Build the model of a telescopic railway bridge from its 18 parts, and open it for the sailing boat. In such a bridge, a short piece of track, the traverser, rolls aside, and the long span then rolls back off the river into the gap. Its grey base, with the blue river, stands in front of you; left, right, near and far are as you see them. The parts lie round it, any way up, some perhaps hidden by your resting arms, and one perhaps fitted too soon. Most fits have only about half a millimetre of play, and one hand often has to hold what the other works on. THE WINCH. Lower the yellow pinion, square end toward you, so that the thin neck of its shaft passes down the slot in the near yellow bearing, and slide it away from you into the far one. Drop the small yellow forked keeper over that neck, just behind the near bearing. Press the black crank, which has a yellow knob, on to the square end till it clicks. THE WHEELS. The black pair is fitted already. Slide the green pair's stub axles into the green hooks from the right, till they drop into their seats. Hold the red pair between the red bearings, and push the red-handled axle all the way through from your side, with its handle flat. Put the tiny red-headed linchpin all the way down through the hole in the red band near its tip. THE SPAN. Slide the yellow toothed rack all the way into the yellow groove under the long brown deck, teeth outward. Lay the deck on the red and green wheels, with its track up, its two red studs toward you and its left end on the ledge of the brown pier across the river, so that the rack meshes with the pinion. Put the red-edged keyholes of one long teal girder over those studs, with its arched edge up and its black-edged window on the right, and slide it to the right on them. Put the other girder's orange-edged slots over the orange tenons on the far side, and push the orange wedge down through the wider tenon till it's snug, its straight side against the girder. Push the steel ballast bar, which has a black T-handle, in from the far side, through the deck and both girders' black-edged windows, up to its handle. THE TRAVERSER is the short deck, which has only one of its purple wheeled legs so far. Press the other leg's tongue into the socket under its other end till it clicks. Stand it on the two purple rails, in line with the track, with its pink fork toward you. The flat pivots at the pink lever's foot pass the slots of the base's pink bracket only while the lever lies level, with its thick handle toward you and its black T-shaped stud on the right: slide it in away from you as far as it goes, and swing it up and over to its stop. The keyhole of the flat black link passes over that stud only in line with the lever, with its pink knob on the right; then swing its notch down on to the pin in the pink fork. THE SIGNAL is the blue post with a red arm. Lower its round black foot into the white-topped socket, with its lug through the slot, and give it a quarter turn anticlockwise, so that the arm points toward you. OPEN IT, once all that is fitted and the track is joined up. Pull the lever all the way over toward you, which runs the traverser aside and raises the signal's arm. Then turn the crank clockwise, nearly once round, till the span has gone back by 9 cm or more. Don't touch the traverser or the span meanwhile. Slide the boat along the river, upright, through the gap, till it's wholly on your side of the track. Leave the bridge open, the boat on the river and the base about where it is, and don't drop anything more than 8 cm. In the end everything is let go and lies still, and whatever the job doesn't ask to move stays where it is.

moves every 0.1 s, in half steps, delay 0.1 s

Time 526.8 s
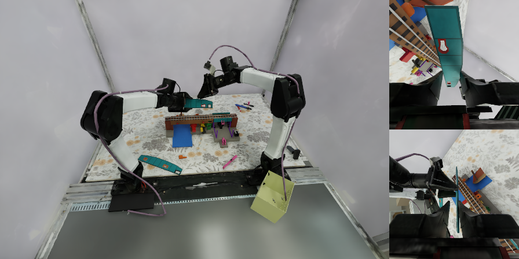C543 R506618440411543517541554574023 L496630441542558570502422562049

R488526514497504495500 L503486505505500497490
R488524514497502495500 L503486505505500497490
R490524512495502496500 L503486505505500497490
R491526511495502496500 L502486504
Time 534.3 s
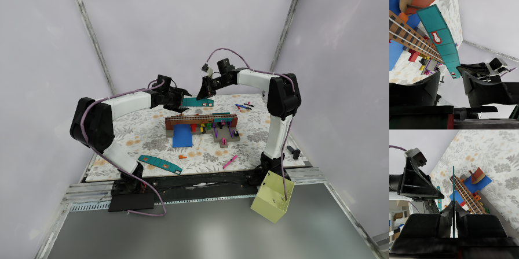C543 R505621442412545517542555572005 L493623434543553573527415545062

L479532472520532557500
L479532472521532555500
L479532469520534557500
L479534469518534555500
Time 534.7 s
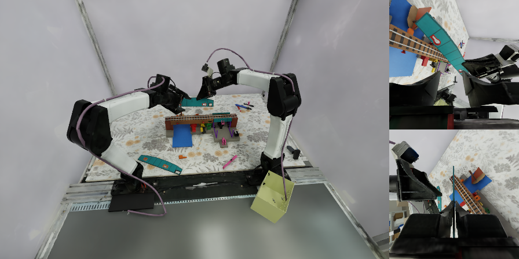C543 R505622442412545517542555572005 L491623431542553574550419530062

L478534470518534555500
L478534470518536555500
L478534470518536555500
R498502496504496501496 L478534470518536555500
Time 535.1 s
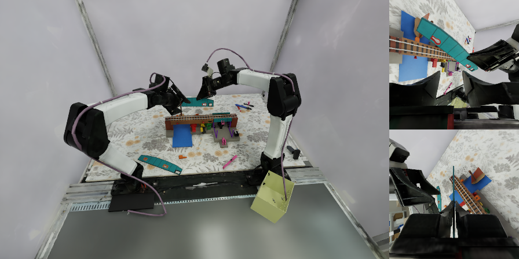C543 R505622442412545517542555572005 L489624427542554573569429513062

R497504492509492502496 L478534470518536555500
R493512484517482504496 L476534469517538554500
R489512480529472509496 L475532471517538554500
R484508473539464513496 L475532471517538554500
